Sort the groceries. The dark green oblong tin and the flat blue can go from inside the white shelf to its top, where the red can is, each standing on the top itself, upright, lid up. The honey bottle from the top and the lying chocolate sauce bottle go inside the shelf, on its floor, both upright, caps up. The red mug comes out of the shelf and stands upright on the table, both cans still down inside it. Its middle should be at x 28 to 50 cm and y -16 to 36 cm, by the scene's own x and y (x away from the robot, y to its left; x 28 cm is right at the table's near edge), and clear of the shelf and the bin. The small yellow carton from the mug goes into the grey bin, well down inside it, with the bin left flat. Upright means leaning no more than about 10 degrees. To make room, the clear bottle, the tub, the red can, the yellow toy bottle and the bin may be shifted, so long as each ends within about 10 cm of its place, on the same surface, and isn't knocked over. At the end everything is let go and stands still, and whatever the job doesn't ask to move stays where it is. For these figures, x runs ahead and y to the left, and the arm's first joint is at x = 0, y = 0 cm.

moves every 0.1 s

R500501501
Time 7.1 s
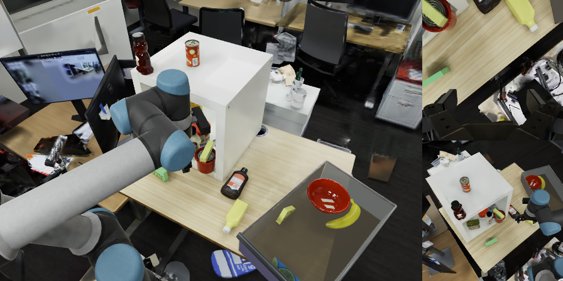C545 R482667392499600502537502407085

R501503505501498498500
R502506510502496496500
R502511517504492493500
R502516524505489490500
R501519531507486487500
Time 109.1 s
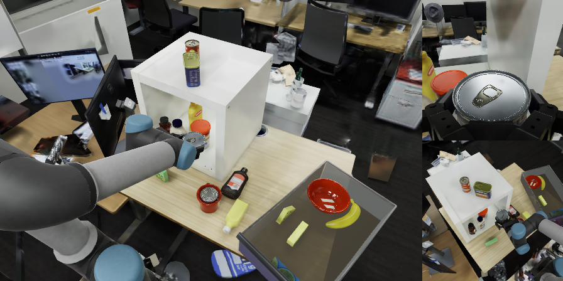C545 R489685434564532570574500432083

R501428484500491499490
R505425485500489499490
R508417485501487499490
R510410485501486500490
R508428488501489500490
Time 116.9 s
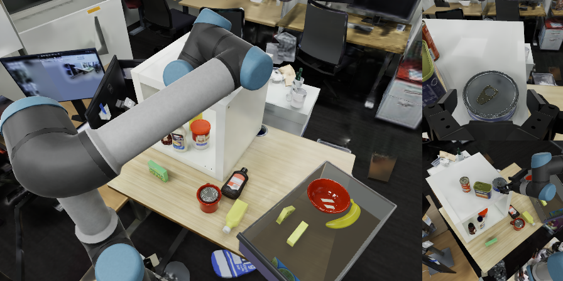C545 R509626445530553579593503463085

R521501498499500500500
R567502490496499501500
R612503477494499503500
R602503478495499503500
R599503474496499503500
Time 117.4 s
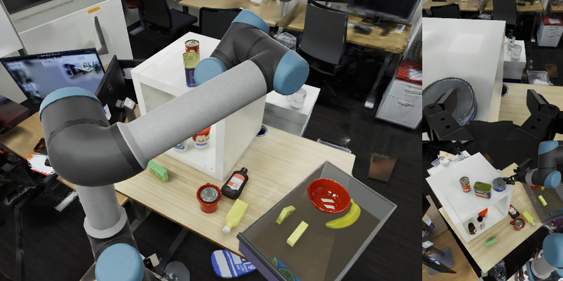C545 R529627442529556577593503463085

R568503480498499502500
R543502486
R524502492
R511502496
R505501498
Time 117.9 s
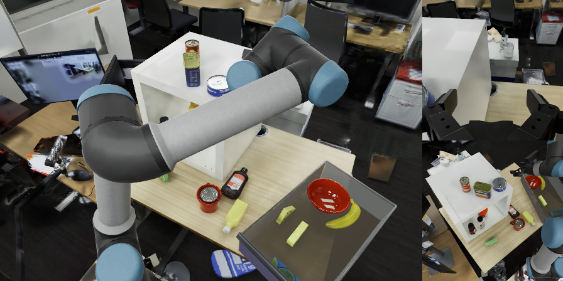C545 R543627438528558577593504464085

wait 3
R498500501
R498500501
R498500501
R498500500
hold
hold
R507521503498500502500
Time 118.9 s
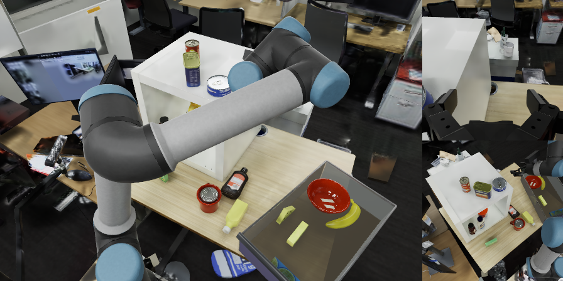C545 R543628438527558577593504464085

R524580510492500505500
R537660516485499510500
R534651515486499509500
R524621511489499507500
R515666507485498509500
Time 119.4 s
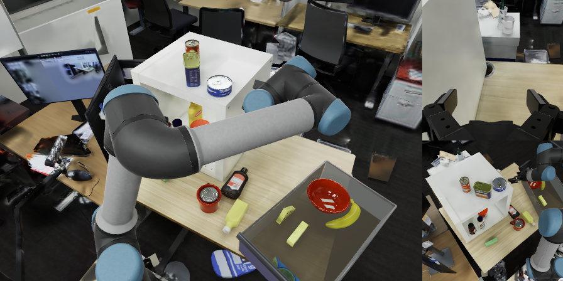C545 R551661442523568570593506464085

R508630503488498507500
R505604502491498506500
R492647496487497509500
R491617496489497507500
R478652489486496509500
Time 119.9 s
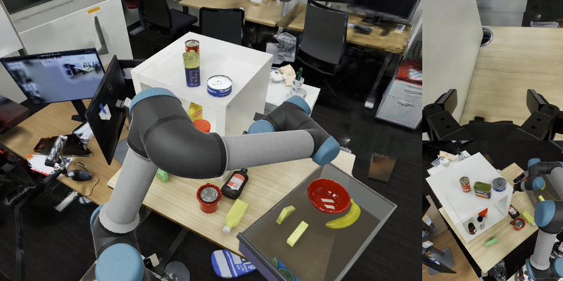C545 R552696442517576562593508465085

R480617490489497507500
R477607488490497506500
R483573491493498504500
R488548494495498503500
R493528496497499502500
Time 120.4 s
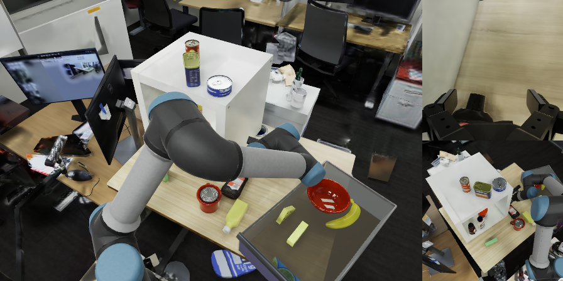C545 R547727439511583555594510466085

R497515498
R499509499
R499506499
R500504500
R500502500
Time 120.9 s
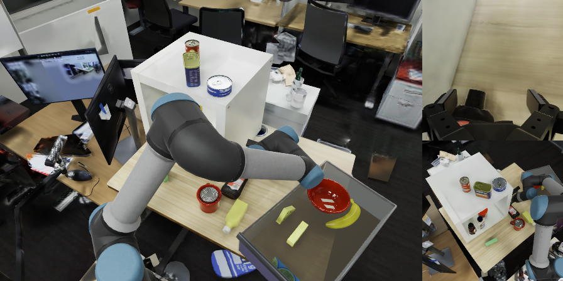C545 R546730439509584553594511467085

hold
hold
hold
hold
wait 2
R497503503494499504488
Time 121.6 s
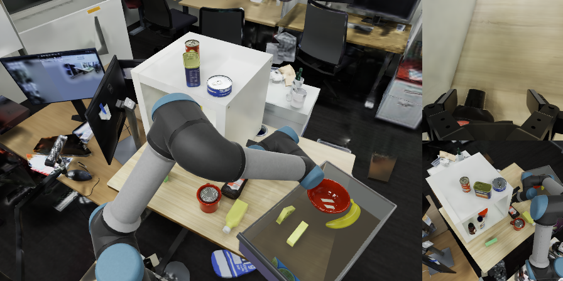C545 R546731439509584553594511467085

R494507505488498507488
R492513507486497509488
R492517507486497508490
R494520507490498506500
R496522507493499504500
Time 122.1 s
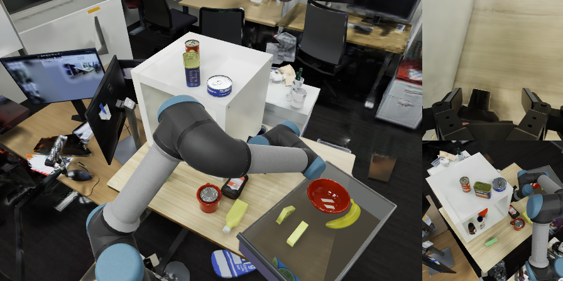C545 R544734440502590543594513467073

R499521504496502502500
R502520501498505501500
R506514494499510501500
R510510489500514500500
R512506485500517500500
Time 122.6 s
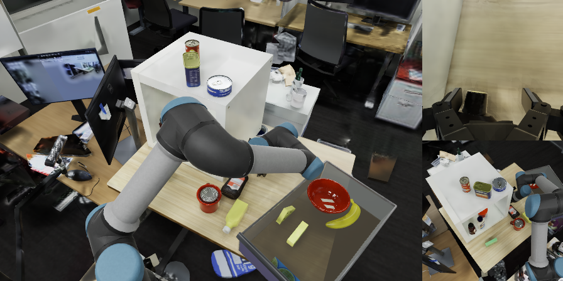C545 R545739440503591540591514461073

R514504482500519500500
R515501480500520500500
R516500479500521500500
R516499479500521500500
R516499479500521500500
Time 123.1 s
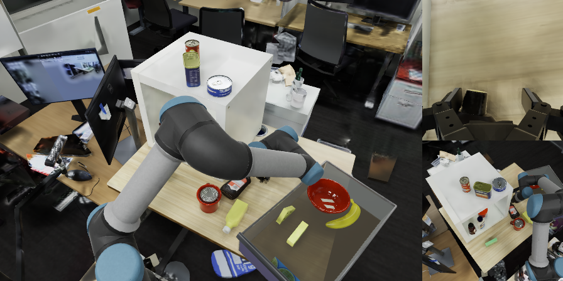C545 R549740435511592539581514443073

R516499479500521500500
R516498479500521500500
R513488483500517500500
R509478486499513500500
R496469487494510504500
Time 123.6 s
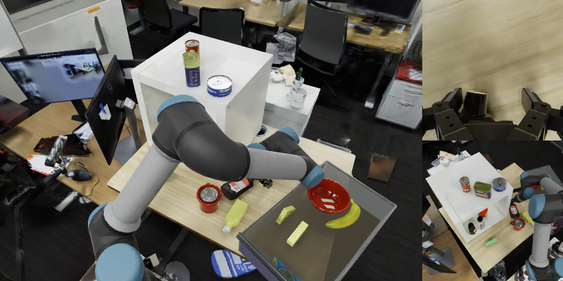C545 R553738430518592536569514429073

R484464486488509508500
R477465486485509511500
R472468486483509513500
R478476489486507510500
R485484493491504507500
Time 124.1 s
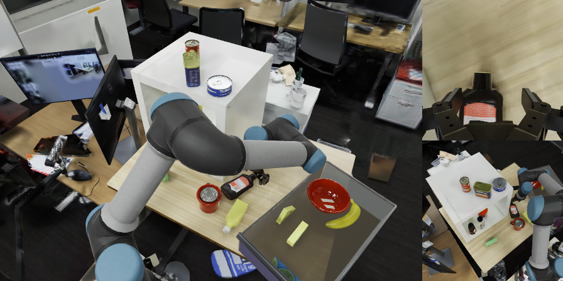C545 R547729426511597521561510422073

R491492496494502504500
R495497498497501502500
R498499499
hold
hold
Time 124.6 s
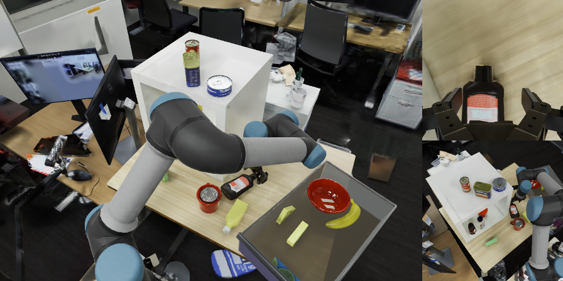C545 R546727425508598517560509420073

hold
hold
hold
R495504500497501504510
R491508500493501507510
R486511500489502511510
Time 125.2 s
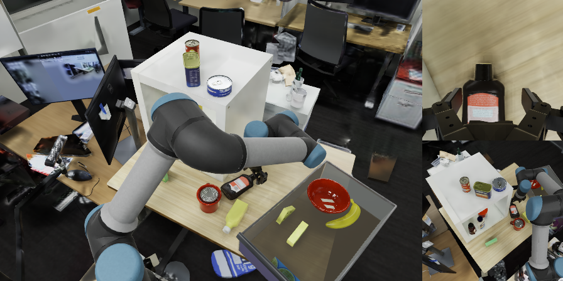C545 R545728425506599514559508420078

R484513500487502513510
R486511500489501511500
R486511500489501510500
R487510500490501510500
R488510500491501509500
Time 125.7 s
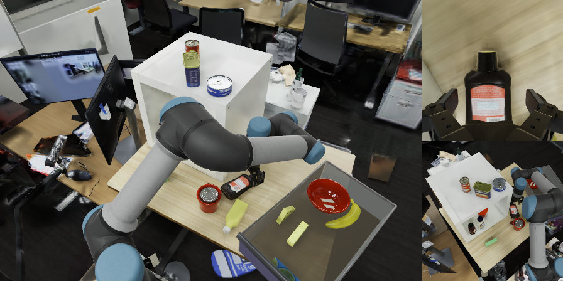C545 R540732425495600502557505418083

R490510500492501508500
R492511500494501506500
R493511500495501505500
R494510499496501504500
R496510499497500502500
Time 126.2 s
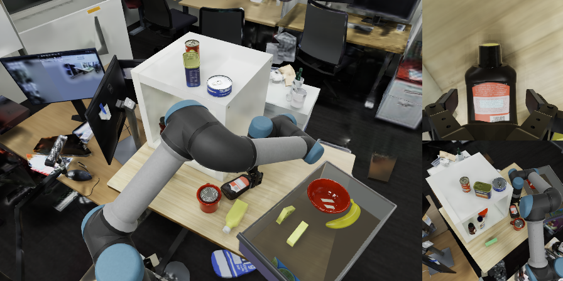C545 R538735425488599496556503417083

R497509499
R498509500
R498508500
R498508500
R498507499
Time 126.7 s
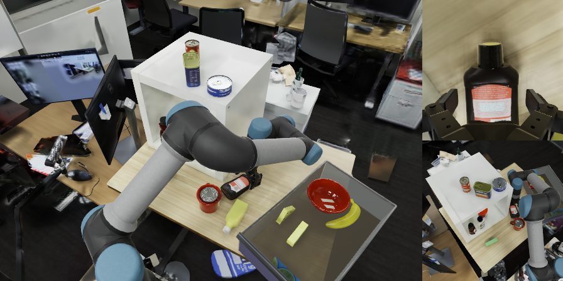C545 R537737425488599494556502417083

R499507499
R499506499
R499506499
R499506499
R499506499
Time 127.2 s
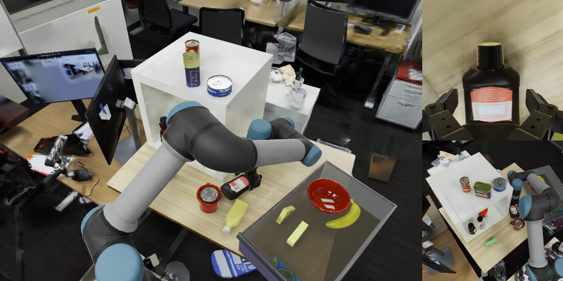C545 R537739425488599494556502417083

R499505499
R499505499
R498505499
R498505499
R498505499
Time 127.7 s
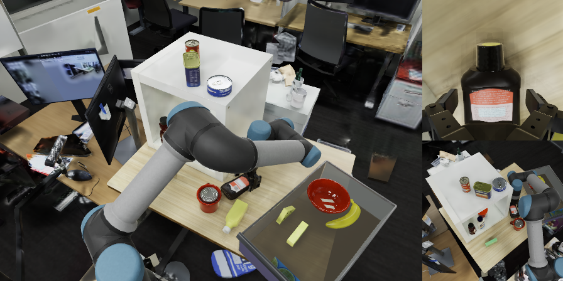C545 R537740425488599494556502417083

R499505499
R499505499
R499504500
R499503500
R499502500
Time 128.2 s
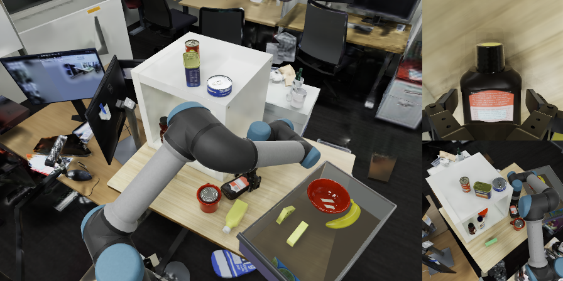C545 R537741425488599494556502417083

R499502499
hold
hold
hold
hold
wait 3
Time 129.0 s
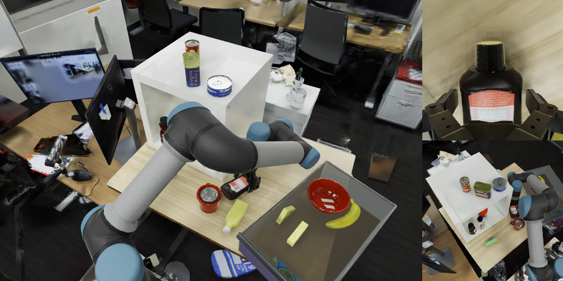C545 R536742425488599494556502417083

R501499500500500501460
R501499500500500501460
R501499500500501501460
hold
R500500500500501500460
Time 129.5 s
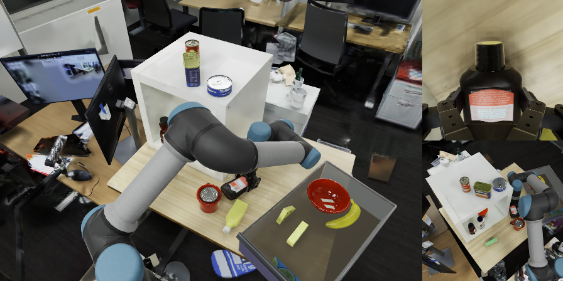C545 R536741425487599494556503417065

R500501500500500500460
R500501500500500500460
R500501500500500500460
R500493500
R500484500
R502468496503499497490
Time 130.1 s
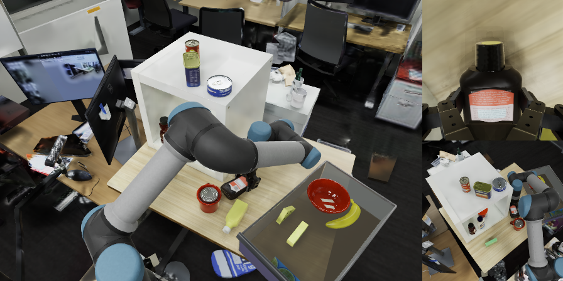C545 R536740424487599494556503417065

R504453492505499494490
R506436486509498491490
R507424481511497488490
R508416478513496487490
R506433482511497489490
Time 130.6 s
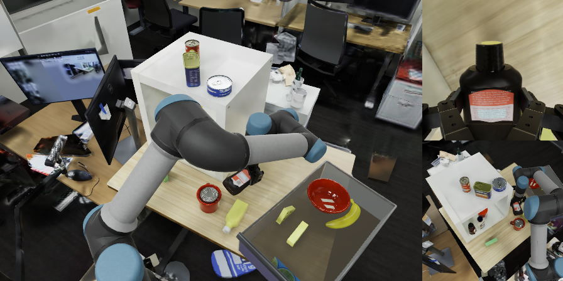C545 R538722420495600503558505419065

R505430481511497488490
R499433481512497488490
R493431480512496487490
R486441482512496488490
R480451485510497490490
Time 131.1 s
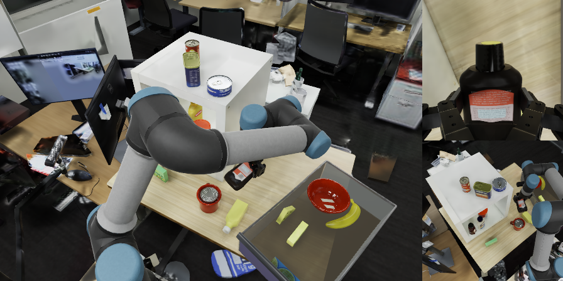C545 R538703415506599515562508422065

R478464489508498492490
R477474492507498493490
R477482494505499495490
R477487495504499495490
R476491496504499496490
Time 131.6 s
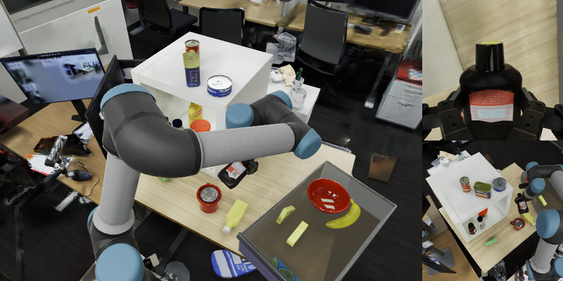C545 R531696412512597521564509423065

R476494497503499496490
R475496498503499497490
R475497499503499497490
R475497499503499497490
R475498499503499497490
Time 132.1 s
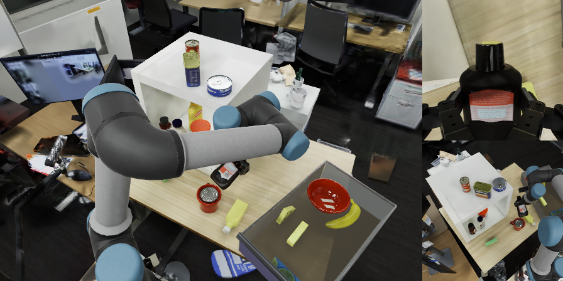C545 R525695411515596524565509424065

R474498499503499497490
R474499499503499497490
R474499500502499497490
R474499500502499497490
R474499500502499498490
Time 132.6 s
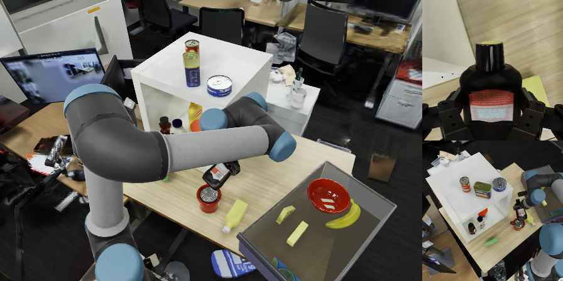C545 R517695410517595527566510425065

R476499499502499498490
R476499500503499497490
R475499500503499497490
R475500501504499497490
R475500501504499497490
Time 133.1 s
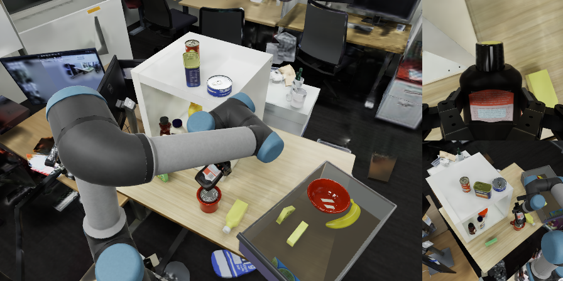C545 R511695410518594529566510426065

R475500503504499496490
R476501504504499495490
R476501506505499494490
R477502508506498494490
R478502510507498493490
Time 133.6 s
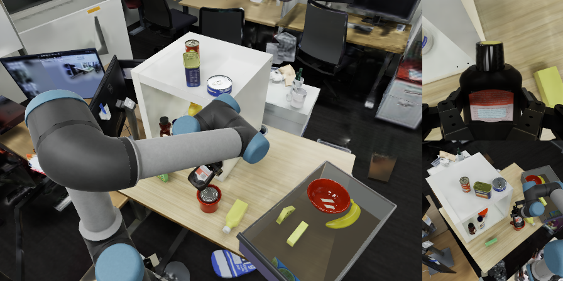C545 R504696411522591534568510427065

R479503512508498492490
R480503514509498491490
R482503516509497491490
R484504518510497490490
R486504519510497490490
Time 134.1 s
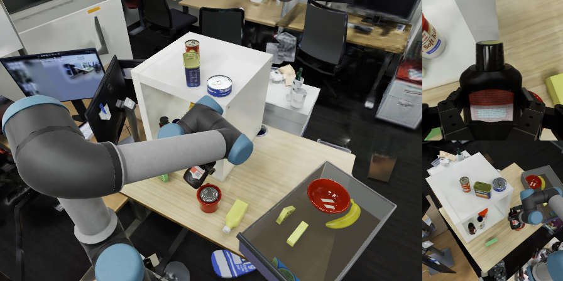C545 R498697415529586542570511430065

R489504521511497489490
R491505522511497489490
R492505523512497489490
R493504523511497489490
R495504523512496489490
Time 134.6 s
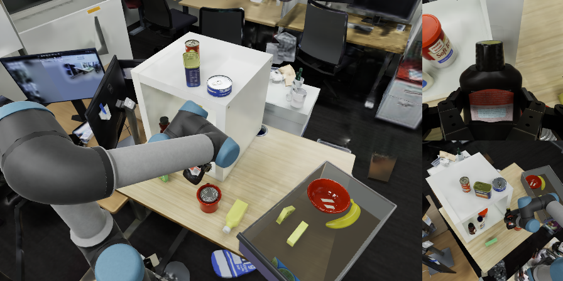C545 R496699422536577553574511433065

R496504523511496489490
R498504524512496489490
R498504523511497489490
R498504524511497489490
R498504524511497489490
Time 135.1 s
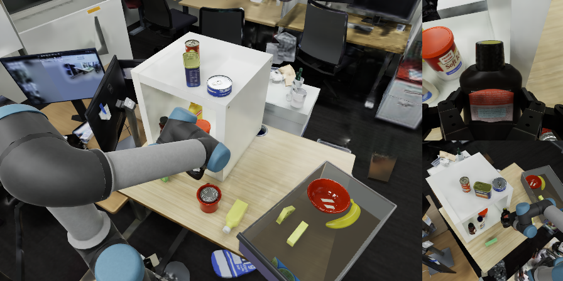C545 R495701429542566562577510437065

R498504524511497489490
R499505523511497489490
R499505523511497489490
R499505524511497489490
R499506524511497489490
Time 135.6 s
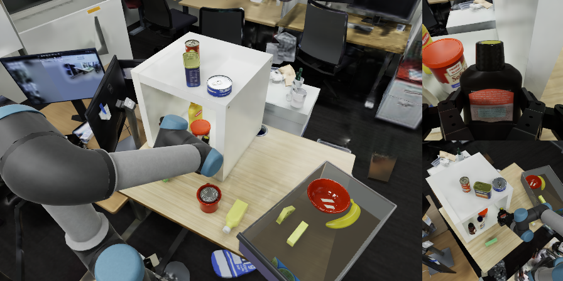C545 R495702435546554570580509440065

R498505523511497490490
R498506523511496490490
R498505523511496490490
R498505523511496490490
R498505523511497490490
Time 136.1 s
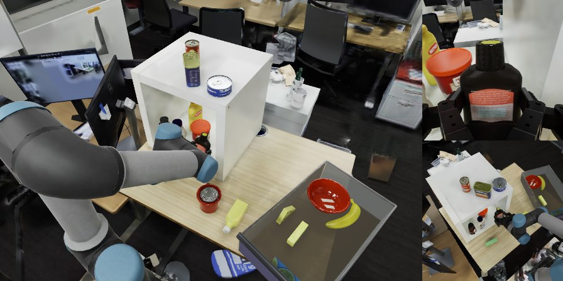C545 R495704442549541577583507444065

R498504518508498492490
R498504516508498492490
R498504515507498493490
R498503515507498493490
R498503515507498493490
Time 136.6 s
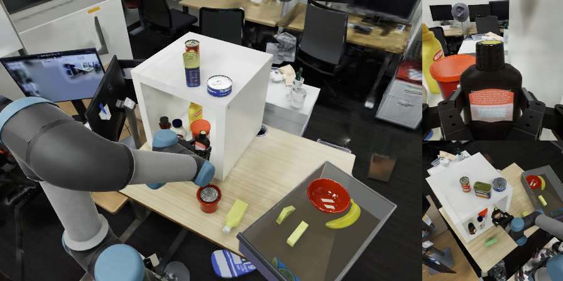C545 R495705448550529582584505447065

R498503514506498493490
R498503513506498494490
R498502511505498495490
R498503510505498495490
R498503509504498496490
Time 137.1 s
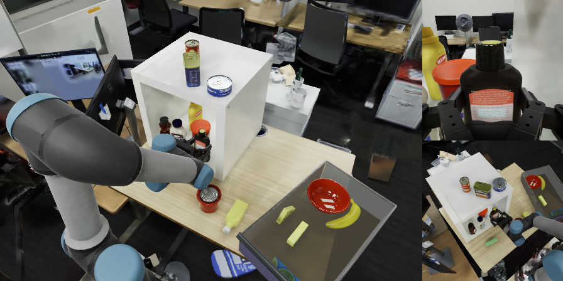C545 R495706452550522584585503448065

R498503508504498496490
R498503507504499497490
R498503506503499497490
R498502506503499497490
R498502505503499498490
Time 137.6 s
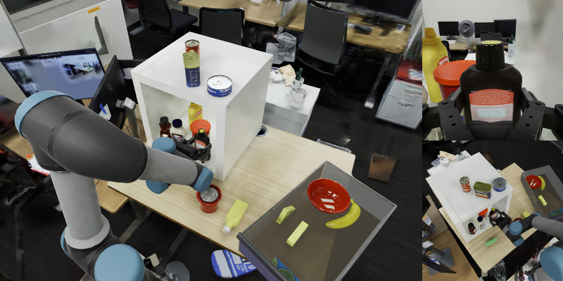C545 R495707454550517585586502449065

R498502504
R498503503
R498503502
R498503501
R498503501
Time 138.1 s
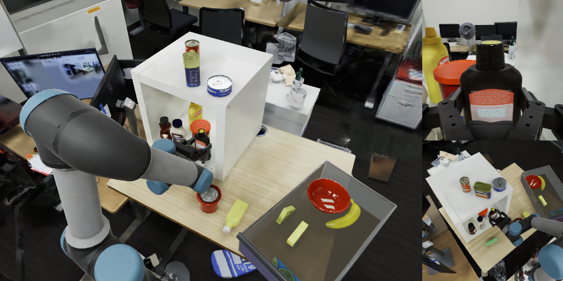C545 R495708455550515586586502450065

R498503501
R498504501501500499490
R498504501
R498504501
R498504501
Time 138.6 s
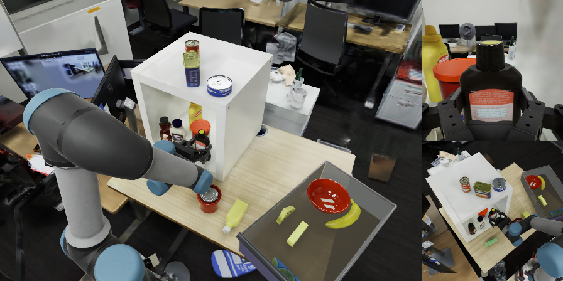C545 R495709455550514586586501450065

R498503501
R498502501
R498501500
hold
hold
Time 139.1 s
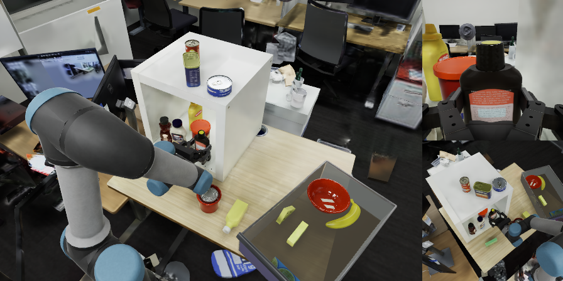C545 R495710455550514586586501450065

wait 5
R501501500
R501502500
R501502501
R500502500
R500503500
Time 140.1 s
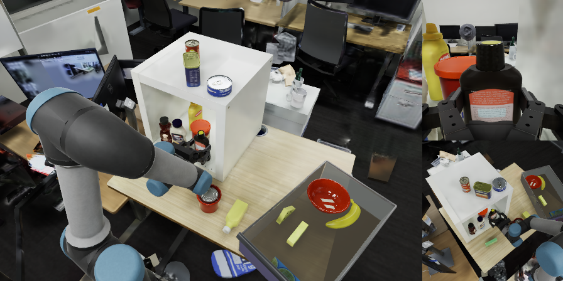C545 R494711455550514586586501450065

R500503500
R500503500
R500503500
R500502500
hold
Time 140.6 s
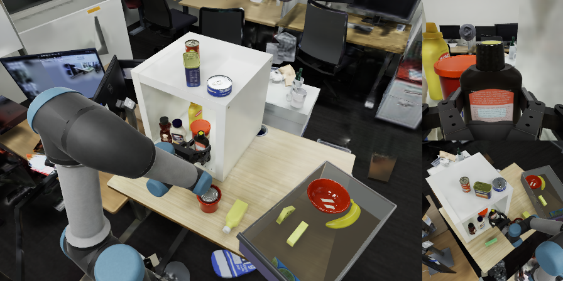C545 R494711455550513586586501450065

hold
hold
R500501500500500500520
R500500500500500500520
R500500500500500500520
R500500500499500500520
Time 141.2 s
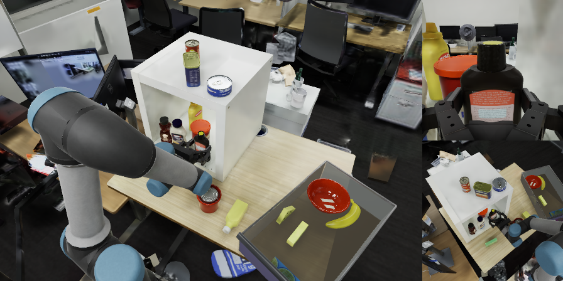C545 R494711455550513586586501450077

R497496494499500500516
R494491489
R488483479
R483476471
R479471464
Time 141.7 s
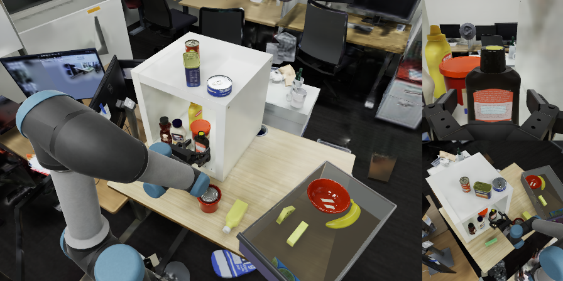C545 R492708451550514586586501450085

R477468460
R479470463
R482473467
R487481477
R492487485
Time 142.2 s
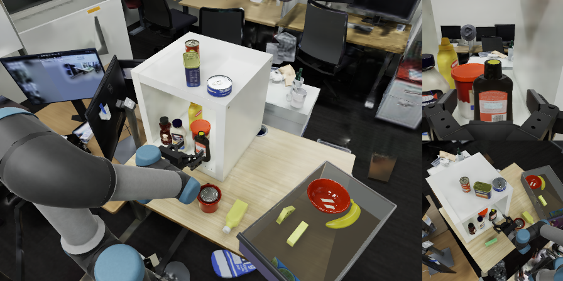C545 R486701441550514586586501450085

R496492492
R499495496
R500497498
R501497498
R501498499
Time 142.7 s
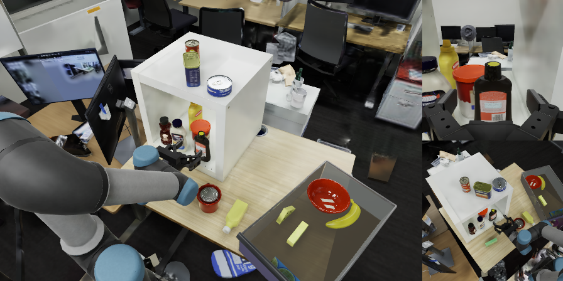C545 R485699439550514586586501450085

hold
hold
hold
hold
hold
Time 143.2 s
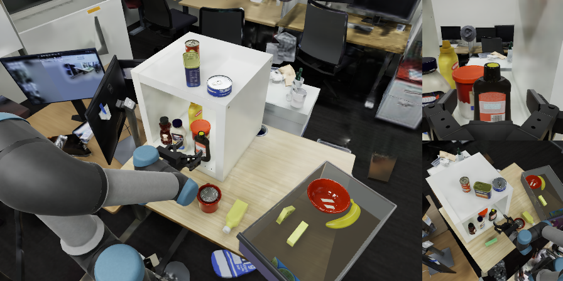C545 R485699439550514586586501450085

hold
hold
hold
hold
hold
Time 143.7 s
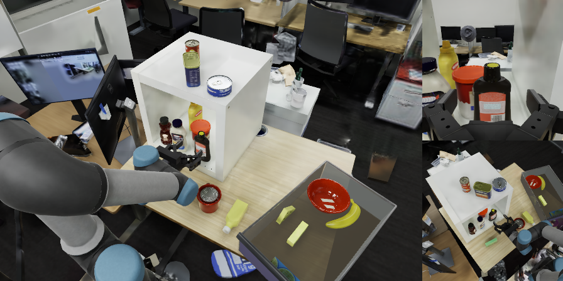C545 R485699439550514586586501450085

hold
hold
hold
hold
hold
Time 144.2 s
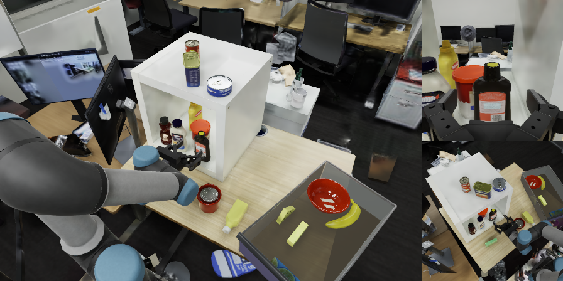C545 R485699439550514586586501450085

done
